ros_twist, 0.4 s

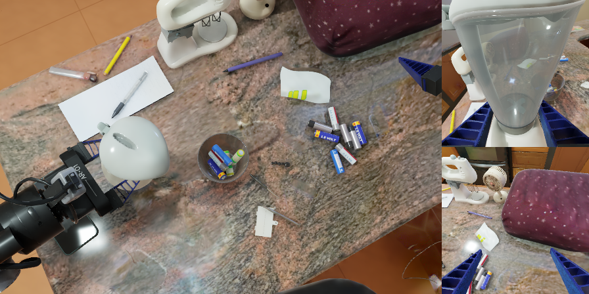R 434 -412 218, 74 31 -60, 38 -92 -2, 103. L 397 100 147, 36 -92 -14, -92 -33 -22, 61. Camera 180 7 886, 25 -7 -97, -26 -96 0

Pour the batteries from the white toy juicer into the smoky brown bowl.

right_twist: {linear: {x: 0.000, y: 0.000, z: 0.000}, angular: {x: 0.00, y: 0.00, z: 0.00}}
right_gripper: {position: 0.103}
left_twist: {linear: {x: -0.030, y: 0.012, z: -0.048}, angular: {x: -0.35, y: 0.32, z: 0.00}}
left_gripper: {position: 0.020}
